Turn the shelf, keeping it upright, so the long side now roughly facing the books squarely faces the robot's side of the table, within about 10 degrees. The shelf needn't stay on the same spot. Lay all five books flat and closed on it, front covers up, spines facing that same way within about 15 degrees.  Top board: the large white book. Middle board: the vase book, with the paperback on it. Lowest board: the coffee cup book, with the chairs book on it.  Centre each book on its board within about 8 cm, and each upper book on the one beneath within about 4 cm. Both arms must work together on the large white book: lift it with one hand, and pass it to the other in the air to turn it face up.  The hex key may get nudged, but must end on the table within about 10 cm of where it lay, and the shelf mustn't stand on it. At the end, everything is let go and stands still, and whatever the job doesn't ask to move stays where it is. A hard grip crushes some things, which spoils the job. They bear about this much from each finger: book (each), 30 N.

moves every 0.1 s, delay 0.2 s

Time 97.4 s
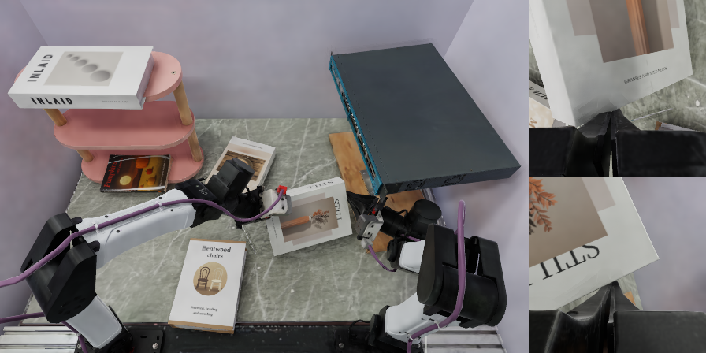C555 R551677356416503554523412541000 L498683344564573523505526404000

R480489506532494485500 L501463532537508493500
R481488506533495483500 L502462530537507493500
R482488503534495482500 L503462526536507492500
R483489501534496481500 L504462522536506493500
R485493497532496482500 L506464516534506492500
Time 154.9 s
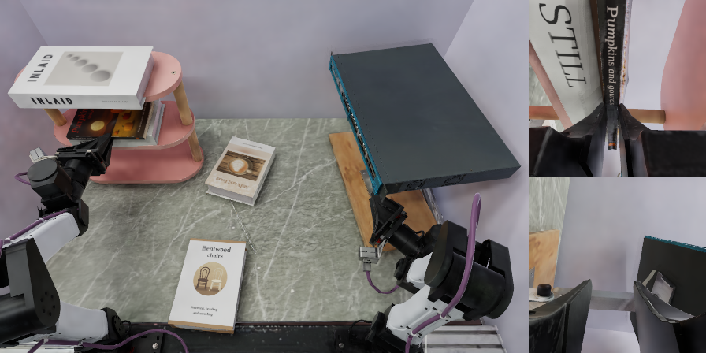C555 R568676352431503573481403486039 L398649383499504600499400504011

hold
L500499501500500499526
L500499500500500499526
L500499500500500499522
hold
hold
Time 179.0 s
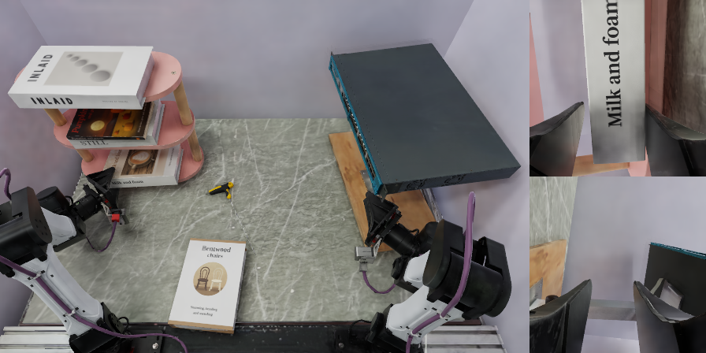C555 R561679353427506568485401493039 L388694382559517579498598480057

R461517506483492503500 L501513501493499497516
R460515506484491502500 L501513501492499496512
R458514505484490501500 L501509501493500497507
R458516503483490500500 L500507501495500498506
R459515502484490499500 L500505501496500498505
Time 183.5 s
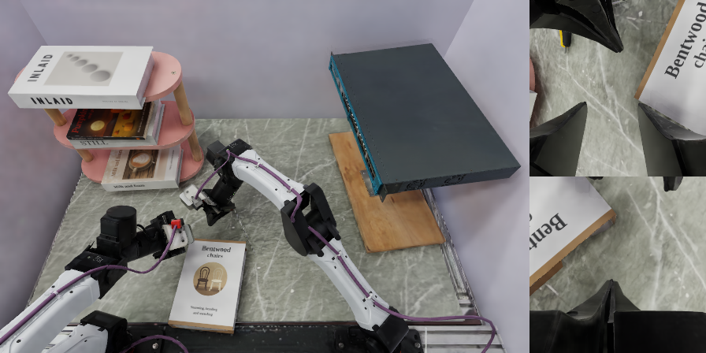C555 R459699344443564449431497572000 L447688334563555554536541416048

R496498490496499500500 L517495474487495496500
R497498489496499500500 L512497473486493497487
R497498490496499500500 L510499470485492499489
R498498492497499500500 L516497462485493499492
R498498496 L511495471489494498500
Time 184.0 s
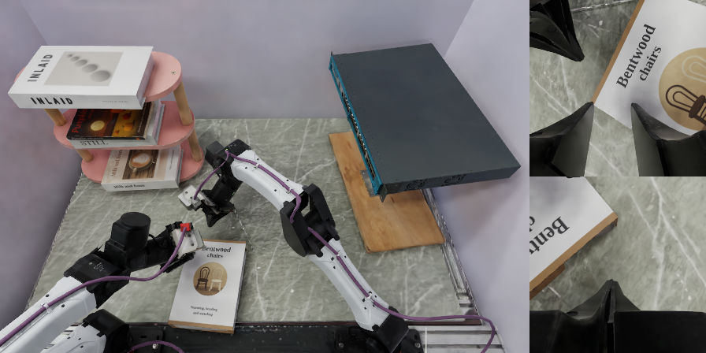C555 R459699342444564447431499572000 L455688322564562545539524411030

R499498499 L506497471488491499493
R499498501 L502499469487490501493
L506498460485491502491
L504497470489492501500
L497500471489488502488
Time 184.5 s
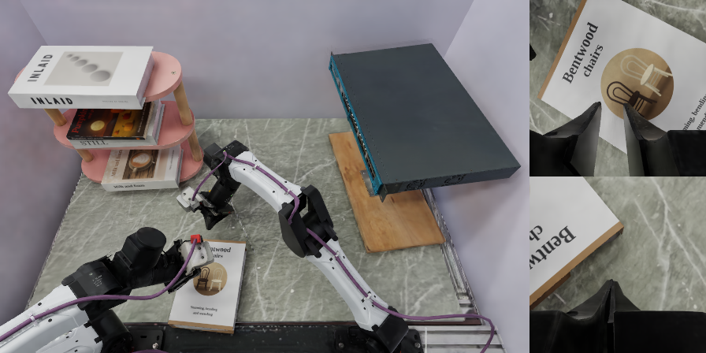C555 R458699341444563445430500572000 L461687306563570534539510408022

L492503469488485504490
L492503463487485505493
L488503461489482507500
L483505464491477508500
L482505475494478507500
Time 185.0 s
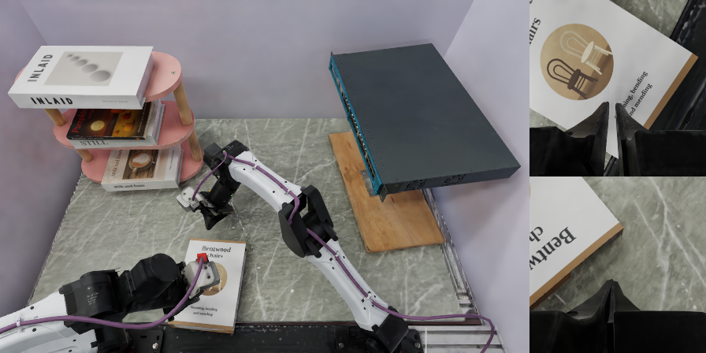C555 R458699341444562445430500572000 L461688290557578526544498410008

L482506482499478506495
L483506487504478505495
L488504492505483504495
L490507495510484502500
L491508502513483500500
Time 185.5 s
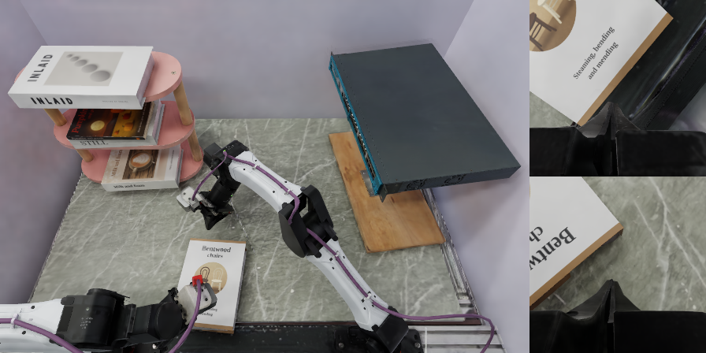C555 R458699341444562445430500572000 L456691276546584528554499416000

L493506502514486499500
L494508506515488499500
L493509512516489498500
L494510512516492498500
L493510511515494498500
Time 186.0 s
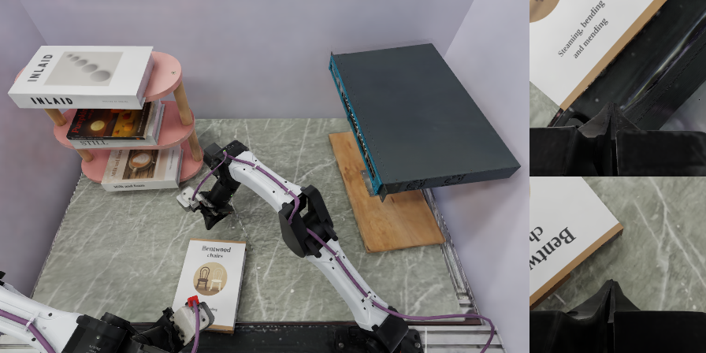C555 R458699341444562445430500572000 L455693273541581541562507422000

L491511513514495500500
L490511513513498502500
L489511512512500504500
L490509513510500503500
L491506513509500502500
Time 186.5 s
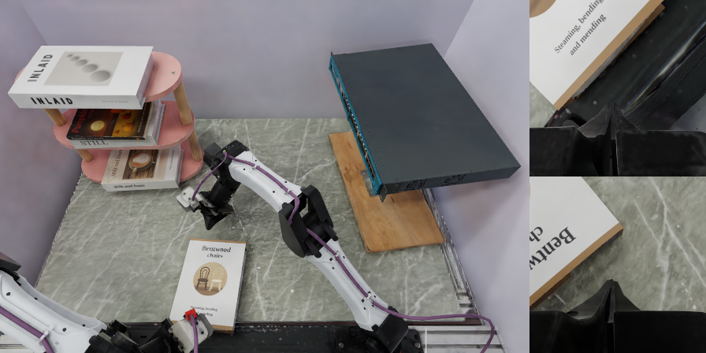C555 R458699341444562445430500572000 L455696272541578548563514424000

L492505514508499501500
L493504514508499501500
L493504514507499501500
L493504514507499501500
L494503512506499501500
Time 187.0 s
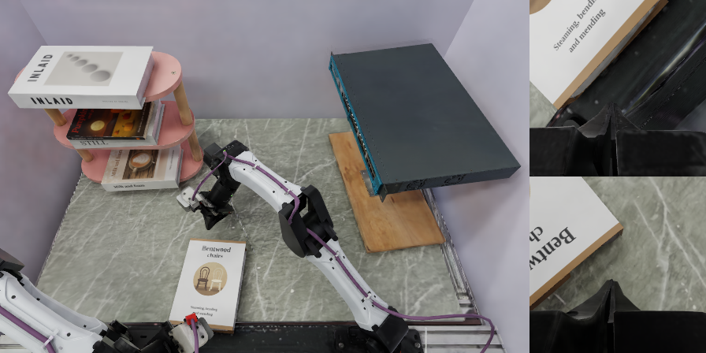C555 R458699341444562445430500572000 L454697272540577550562517424000

L497500508504499500500
L499498505
L499499502
hold
hold
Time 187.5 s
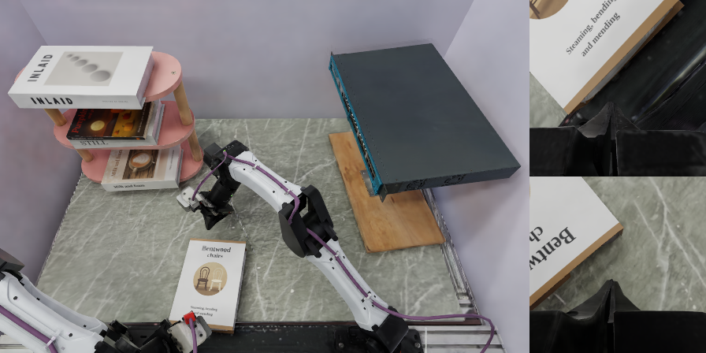C555 R458699341444562445430500572000 L453698275540574554563521425000

hold
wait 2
R498502500 L501503499
R497504499500500501500 L503505499499501500500
R496508496 L504509500
R496513493 L505513502
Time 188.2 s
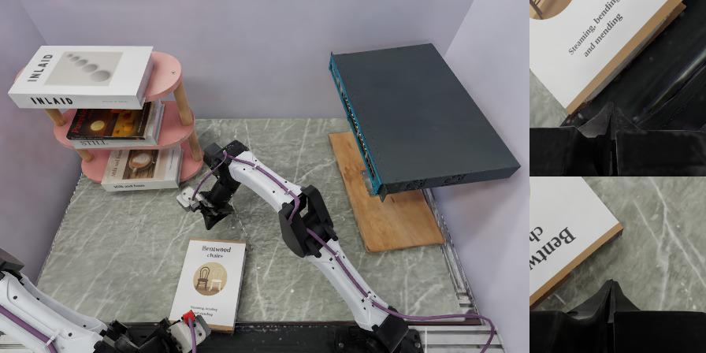C555 R458699341444562446430500572000 L453698275540574554563521425000

R497515487 L506513504499503500500
R496507485499500501500 L506512505499504500500
R493495484 L506508506499504500500
R493488485502499502500 L507505505498504500500
R494488486 L507502502498504500500
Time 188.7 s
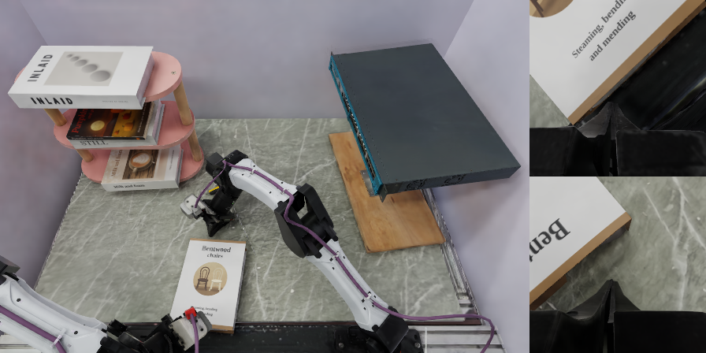C555 R459707339444562444430502572000 L452703279538574556564523427000

R496488487 L507501500498505500500
R499488487 L506501500498505500500
R500488488 L506502500497504500500
R499488487 L505502500497503500500
R498488486500500500500 L505502500497503500500
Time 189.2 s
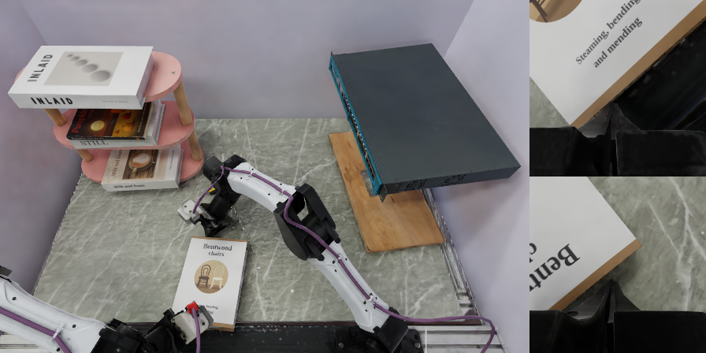C555 R458707336444562444430501571000 L452703282538573557564524427000

R499488486 L505501500498503500500
R500488485 L504501501
R500488485 L504500500
R500488485 L504500499
R500488485498499498500 L504500499
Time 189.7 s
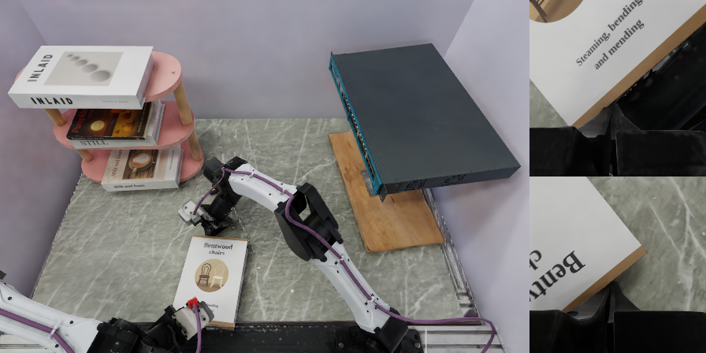C555 R458707336443561445431500572000 L452703282538574555564522426000

R500488485498498498500 L504500499
R500488485498498498500 L504500499
R500489486498499498500 L503500500
R501492488497499498500 L502500501
R502496489496500498500 L501500502
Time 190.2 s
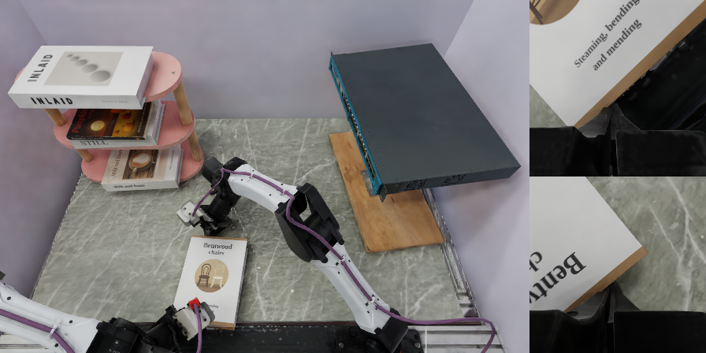C555 R457706335444563446430498571000 L453703282539575553562521424000

R502500490495499498500 L499499503
R502502491495500498500 L498499504
R502502492496499499500 L498499504
R501502492496499499500 L497499504
R501502492496499499500 L497499504
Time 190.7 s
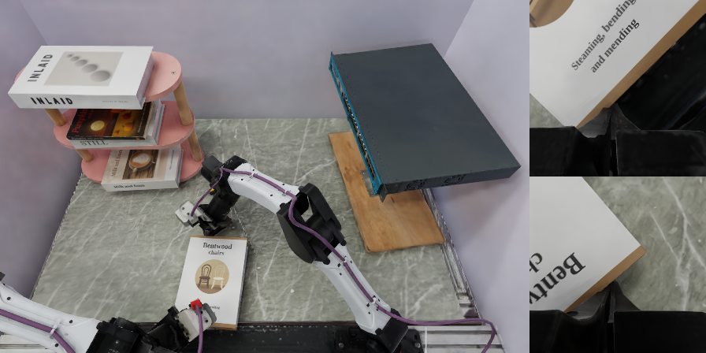C555 R457704335444563447430499572000 L454703281541575552561519424000

R501502493496499499500 L497499504
R501502493496499499500 L497500504
R501502493496499499500 L497500504
R501502493496499499500 L497500504
R501502493496499499500 L497499504
R501502493496499499500 L497499504
R500502493496499499500 L497500504
R501502493496499499500 L497500504
R500501493497499500500 L497500504
R500501492497499500500 L497500505
R499500491497499501500 L496499506502499503500
R499499490497498502500 L495498508503500504500
R499493489497497506500 L493494509503500508500
R499485489497496510500 L492488509504501511500
R498477489497494514500 L491481510505502515500
R497469491497493518500 L491475512507502518500
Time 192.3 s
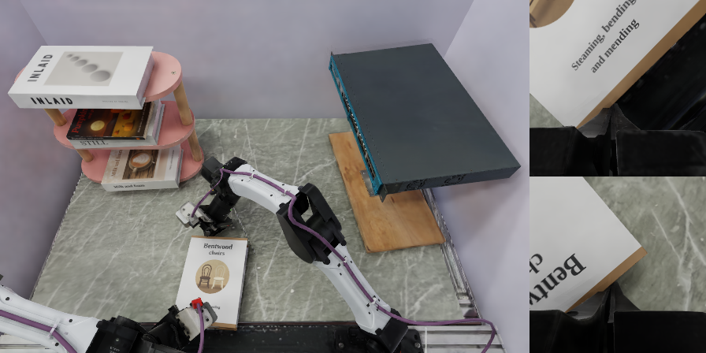C555 R458705335444564447430497571000 L454703281539577550561519423000

R494464493496493522500 L491470514507504520500
R495462494495493525500 L490468515507505521500
R493461497496494527500 L488466518507507522500
R491459500497494529500 L486466520507508523500
R487458505499494532500 L485466524508509524500
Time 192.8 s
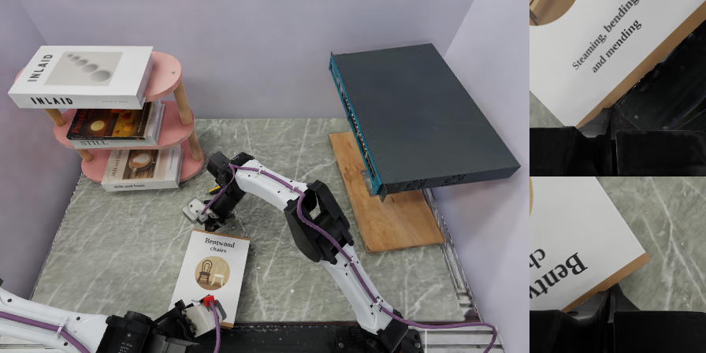C555 R459699336438558447428485567000 L452697283524582552553533422000

R484457508501494534500 L485466526508510525500
R483458511503494535500 L485467529508511524500
R482457514506495535500 L487467530508513523500
R481457516508496536500 L488468531509513521500
R481457518511496536500 L491469532510514520500
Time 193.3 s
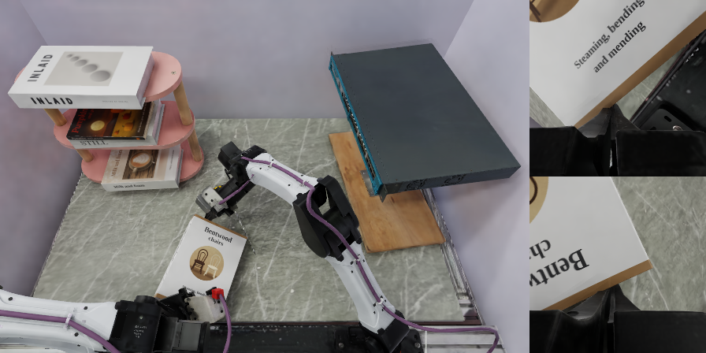C555 R457691343426543448433462564000 L443688292500584554530552420000

R482457519513497535500 L495471533511513517500
R483457520514497533500 L499473533512512514500
R485460518513497530500 L503475531512511511500
R486461517514497529500 L506477529512511509500
R488463514514497527500 L508479526512510507500
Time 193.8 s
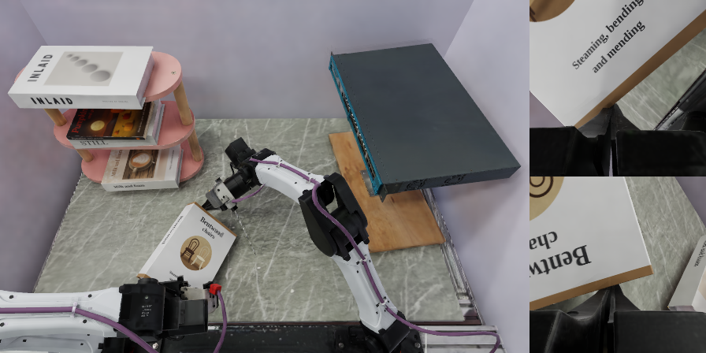C555 R454686349417530453445440559000 L434683300482580558505559420000

R490464513514497526500 L509481525512509506500
R490462512515497525500 L510482524512509505500
R490462511516496525500 L509484523512508505500
R492462509517496525500 L509486521512508505500
R493462507518496525500 L508488520511508506500
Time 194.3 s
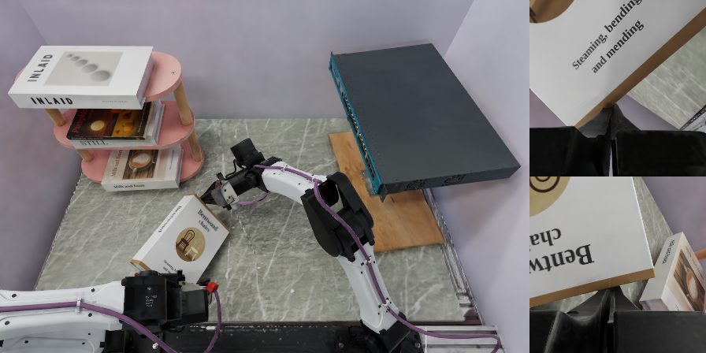C555 R453684354412521459457428555000 L431679305475573563488563423000

R494462505520495525500 L507490519511508506500
R495460505522495525500 L507491518511507507500
R496460504524495525500 L509491517512507507500
R498462502524495525500 L510492516512507506500
R500464500526495525500 L511493514512506507500
